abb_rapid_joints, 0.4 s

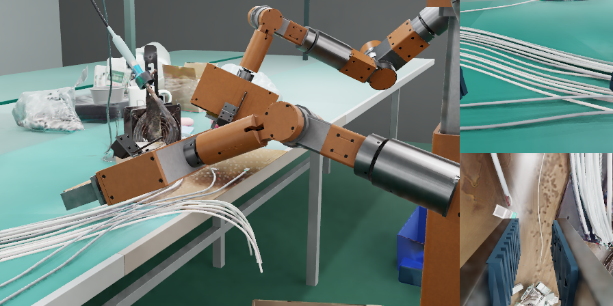R joints 139 -88 -129 -78 30 90 -69, 515 -54 41, 34 25 -91, 86 30 41, 19. L joints -65 -88 102 -129 22 39 -18, 462 404 90, 92 2 -39, 2 -100 -2, 88. Camera -42 1061 338, 41 -88 -24, -91 -42 0
T_ROB_R: MoveAbsJ [138.6,-88.0,-128.8,-77.9,29.9,89.7,-69.5], vmax, fine, tool0;
T_ROB_R: g_MoveTo 19.2;
T_ROB_L: MoveAbsJ [-65.0,-88.0,101.9,-128.5,21.8,38.7,-18.3], vmax, fine, tool0;
T_ROB_L: g_MoveTo 88.0;

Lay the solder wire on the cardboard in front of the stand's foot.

T_ROB_R: MoveAbsJ [133.6,-82.3,-111.3,-74.7,50.3,94.0,-68.3], vmax, fine, tool0;
T_ROB_R: g_MoveTo 80.5;
